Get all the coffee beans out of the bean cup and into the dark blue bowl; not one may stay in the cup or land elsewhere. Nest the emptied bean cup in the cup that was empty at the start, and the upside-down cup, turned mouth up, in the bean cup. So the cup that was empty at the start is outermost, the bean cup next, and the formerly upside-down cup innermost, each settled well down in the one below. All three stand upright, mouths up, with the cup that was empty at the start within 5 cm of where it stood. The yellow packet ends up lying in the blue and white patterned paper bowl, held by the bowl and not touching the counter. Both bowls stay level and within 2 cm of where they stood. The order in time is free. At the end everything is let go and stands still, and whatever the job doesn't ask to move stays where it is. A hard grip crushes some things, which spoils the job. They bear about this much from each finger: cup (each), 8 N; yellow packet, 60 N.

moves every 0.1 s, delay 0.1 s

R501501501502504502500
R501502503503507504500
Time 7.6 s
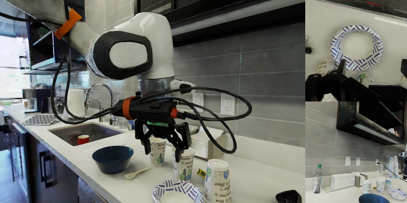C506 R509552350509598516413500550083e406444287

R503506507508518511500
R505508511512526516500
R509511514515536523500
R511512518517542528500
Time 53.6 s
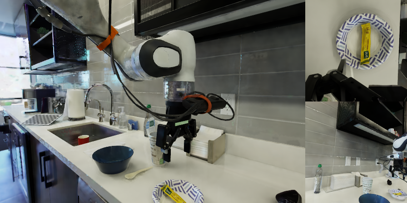C506 R520555359499600499426499433083e422446306

hold
hold
hold
hold
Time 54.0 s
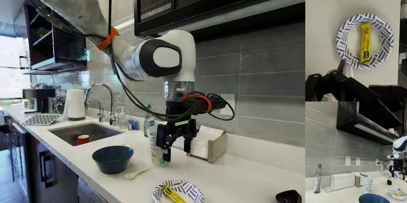C506 R520555359499600499426499433083e422446306

hold
hold
hold
hold
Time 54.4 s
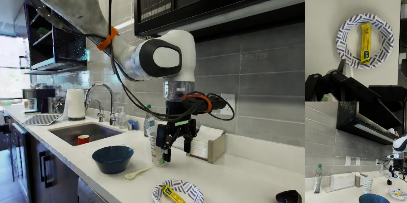C506 R520555359499600499426499433083e422446306

done
